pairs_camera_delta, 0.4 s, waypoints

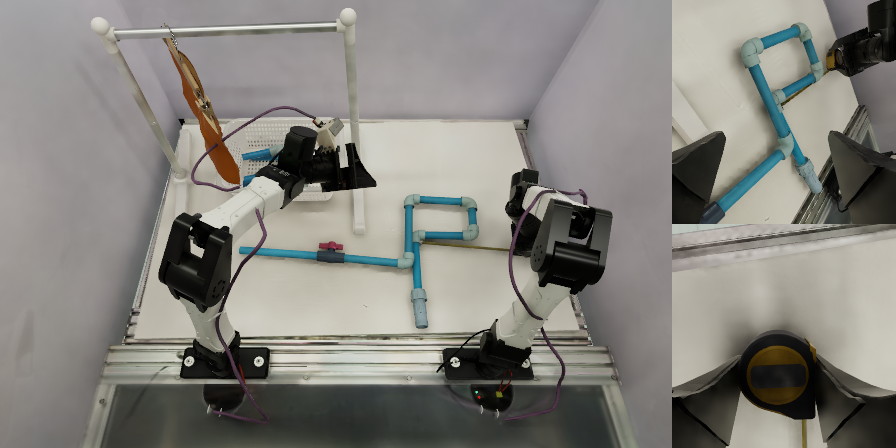R 522 56 1055, 63 46 62, -12 85 -51, 55. L 56 -101 936, 81 -14 57, 57 0 -82, 84. Camera 967, 0 -49 -87

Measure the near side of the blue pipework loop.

R: position x=+1 y=-3 z=-4 rotation rx=+0.1 ry=-0.2 rz=+0.6 grip=-25 | L: position x=+1 y=+0 z=-1 rotation rx=+0.1 ry=+0.6 rz=+0.6 grip=+1
